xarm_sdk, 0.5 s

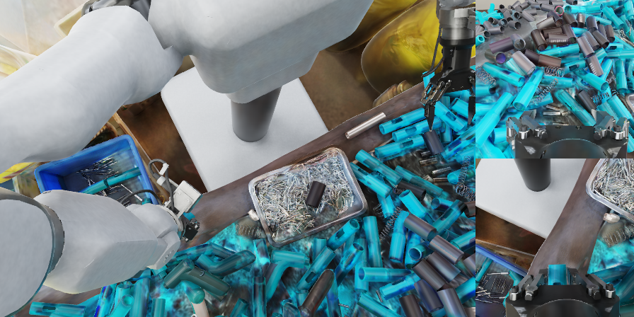R 211 -290 88, -6 12 -99, 90 43 0, 27. L 298 315 154, 79 -25 -56, -28 -96 3, 88. Camera 274 -195 973, -15 7 -99, 45 89 0
right.set_servo_cartesian([210.8, -289.7, 88.5, -179.8, -8.0, 115.7])
right.set_gripper_position(264)
left.set_servo_cartesian([298.3, 314.5, 153.8, 176.7, -55.6, -13.3])
left.set_gripper_position(850)

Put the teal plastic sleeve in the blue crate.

right.set_servo_cartesian([151.8, -367.5, 86.8, -180.1, -9.4, 107.8])
right.set_gripper_position(0)
